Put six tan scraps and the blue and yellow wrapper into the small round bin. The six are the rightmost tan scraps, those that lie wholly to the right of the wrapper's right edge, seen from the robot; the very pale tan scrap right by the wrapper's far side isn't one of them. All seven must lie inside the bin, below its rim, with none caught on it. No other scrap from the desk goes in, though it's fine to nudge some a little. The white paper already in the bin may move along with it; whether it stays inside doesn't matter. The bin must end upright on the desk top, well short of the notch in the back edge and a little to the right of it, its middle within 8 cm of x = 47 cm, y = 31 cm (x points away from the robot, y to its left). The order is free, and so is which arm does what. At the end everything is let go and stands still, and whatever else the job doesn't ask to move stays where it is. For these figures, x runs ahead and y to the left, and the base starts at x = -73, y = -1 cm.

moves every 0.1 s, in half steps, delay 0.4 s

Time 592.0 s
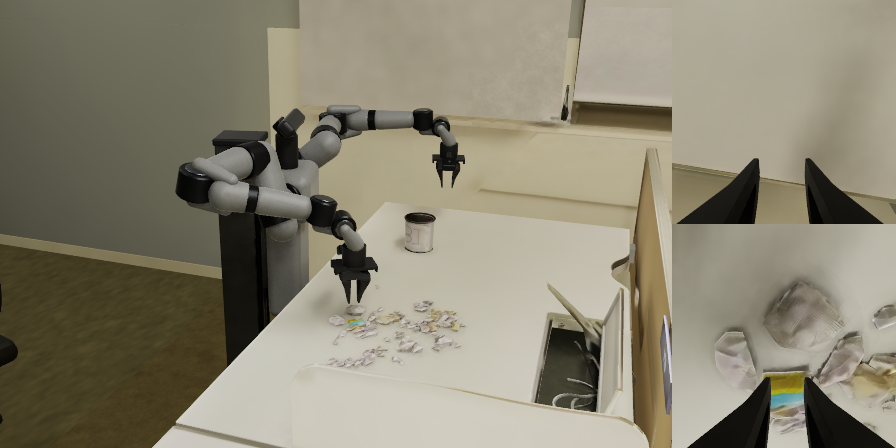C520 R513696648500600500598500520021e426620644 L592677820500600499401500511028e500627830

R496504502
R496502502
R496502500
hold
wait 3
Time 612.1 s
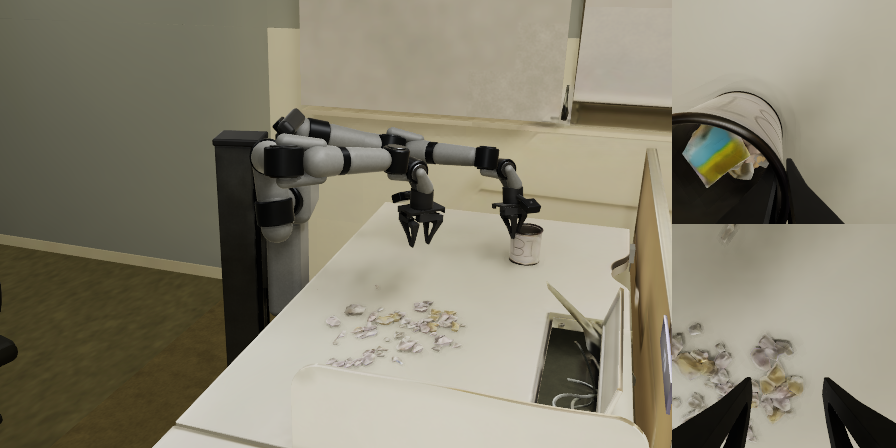C520 R555671680500600500589500546044e475606638 L628688736506598480405500469005e542632772

hold
L500498502500498500523
L500498502500498500523
L500498500500498500515
hold
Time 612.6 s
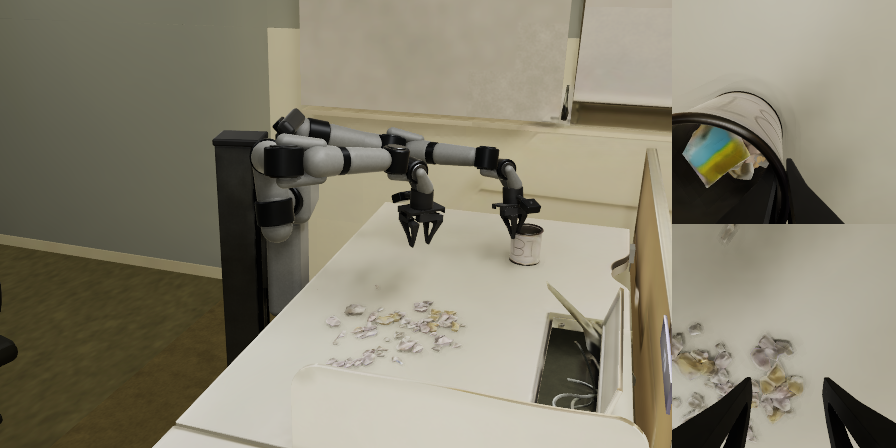C520 R555671680500600500589500546044e475606638 L628688735506598480405500469005e542632772

hold
hold
hold
L498480502
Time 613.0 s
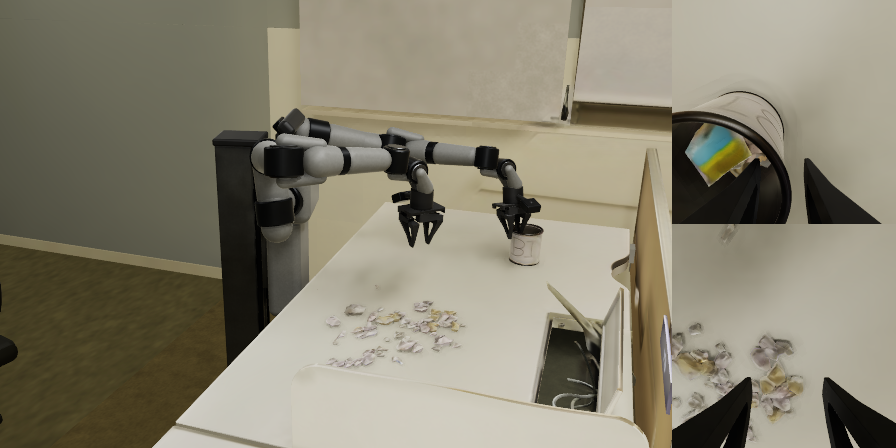C520 R555671680500600500589500546044e475606638 L628688735507598480405500469027e542632772

L497460506
L496428515
L495412523
L497422523
L498442518
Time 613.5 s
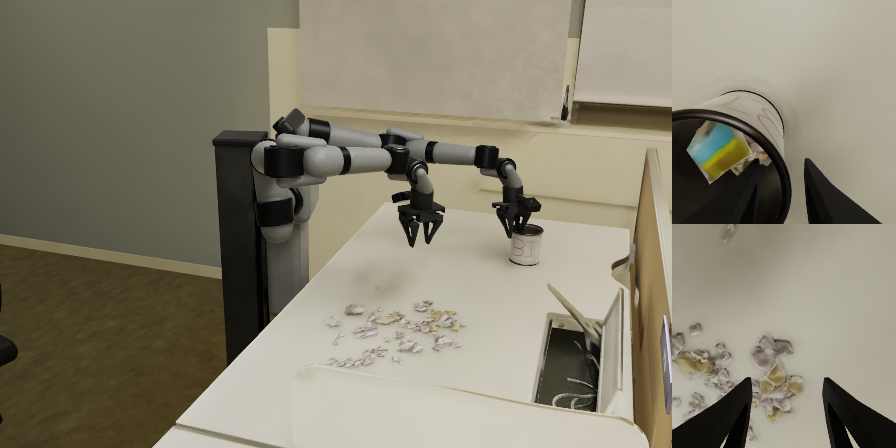C520 R555671680500600500589500546044e475606638 L628685735507598480405500469027e541629772

L500474514e493478491
L501494510e495486493
L500498504
hold
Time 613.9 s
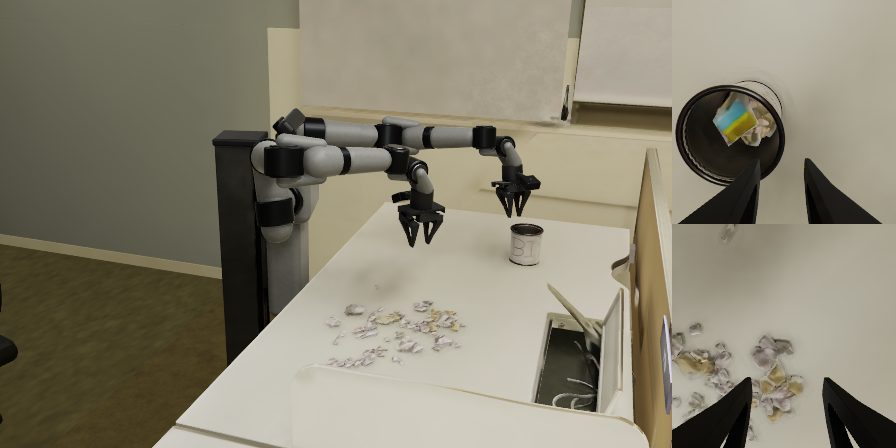C520 R555671680500600500589500546044e475606638 L627671737507598480405501469027e539623772

hold
hold
hold
hold
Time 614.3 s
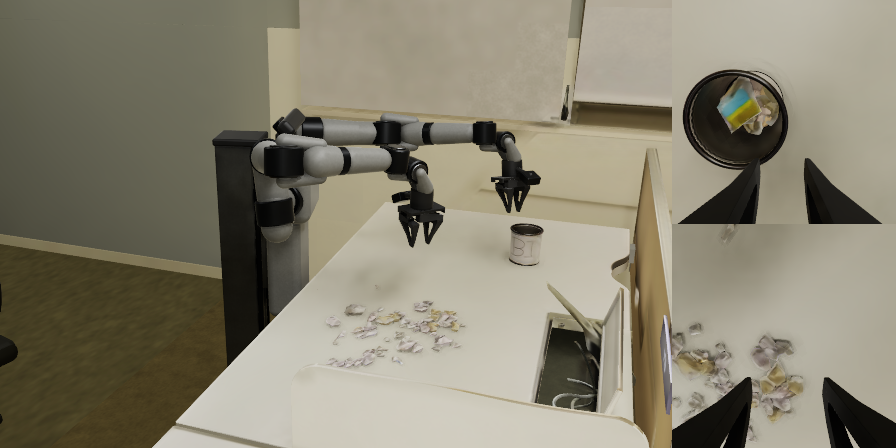C520 R555671680500600500589500546044e475606638 L627670739507598480405500467027e538621772

hold
hold
hold
hold
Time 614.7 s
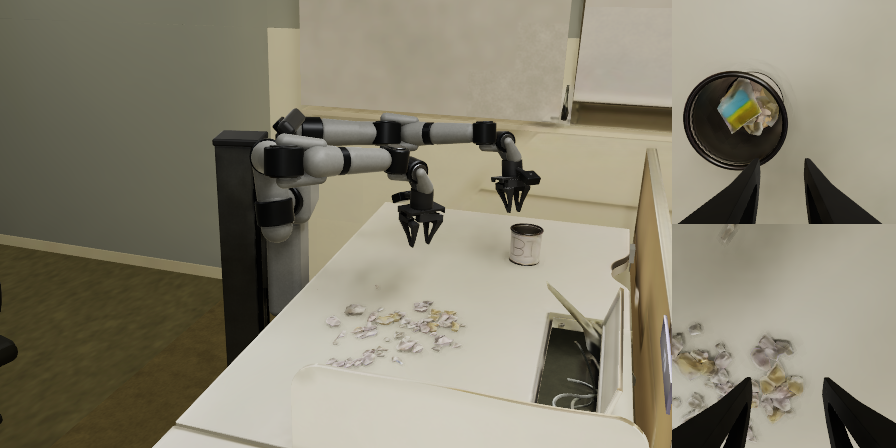C520 R555671680500600500589500546044e475606638 L627670739507598480405500468027e538621772

hold
hold
hold
hold
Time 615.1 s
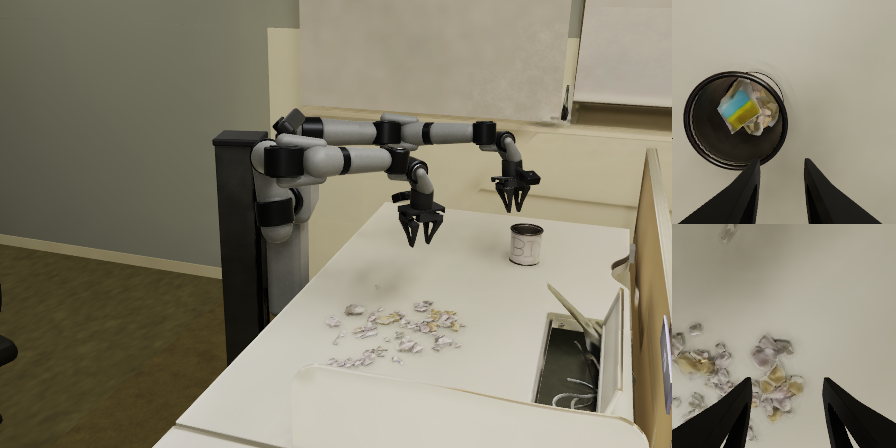C520 R555671680500600500589500546044e475606638 L627670739507598480405500468027e538621771

hold
hold
hold
hold
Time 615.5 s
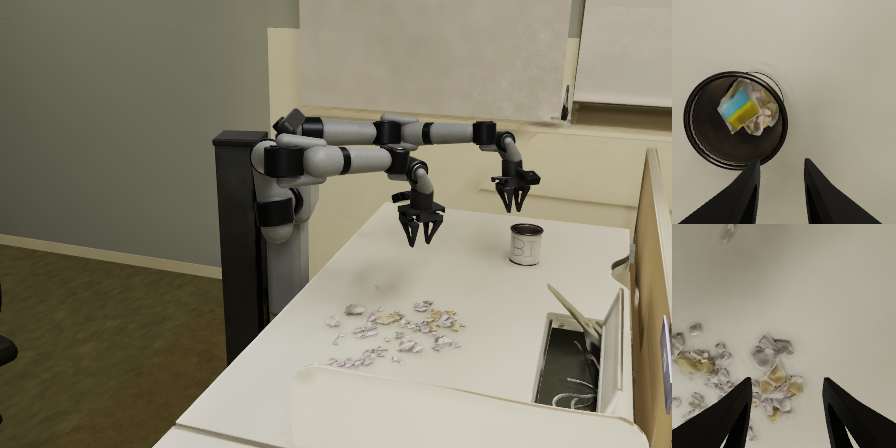C520 R555671680500600500589500546044e475606638 L627670739507598480405500468027e538621771

done
